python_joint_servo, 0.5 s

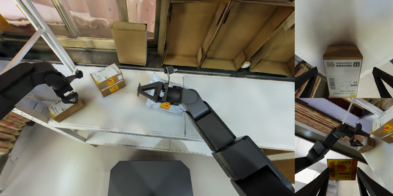R joints -10 12 29 -87 -90 19 49, 482 42 248, 18 98 1, 42 -7 -91, 47. L joints 39 -44 -49 55 43 -43 -64, 555 400 94, 0 -2 -100, -75 -66 1, 99. Torso joints 14. Base. Camera 218 24 651, 50 0 -87, -1 -100 0
right.servo_j([-0.178, 0.210, 0.506, -1.525, -1.566, 0.335, 0.857])
right.gripper.move(0.047)
left.servo_j([0.677, -0.772, -0.854, 0.962, 0.755, -0.759, -1.113])
left.gripper.move(0.099)
torso.move(0.014)
base.move(0.000, 0.000, 0.000)

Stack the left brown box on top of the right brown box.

right.gripper.move(0.045)
left.servo_j([0.677, -0.769, -0.861, 0.947, 0.744, -0.759, -1.103])
left.gripper.move(0.100)
